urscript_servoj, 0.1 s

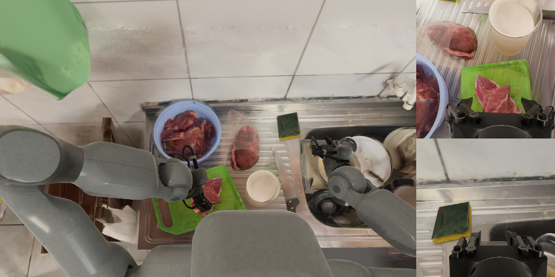R joints 17 -4 -78 124 98 -13 36, 467 -389 70, 71 -5 -70, -4 -100 3, 46. L joints 103 69 -67 -136 -118 23 -10, 268 18 131, 12 -32 -94, -96 -27 -3, 89. Camera 61 17 1166, 35 0 -94, -1 -100 0
servoj([0.2926, -0.0726, -1.3590, 2.1690, 1.7033, -0.2186, 0.6273]) # right
rq_move(122) # right
servoj([1.8002, 1.2125, -1.1750, -2.3689, -2.0524, 0.3951, -0.1761]) # left
rq_move(2) # left

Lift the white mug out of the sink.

servoj([0.3197, -0.3113, -1.3850, 2.1625, 1.6219, -0.3158, 0.4543]) # right
rq_move(124) # right
rq_move(0) # left
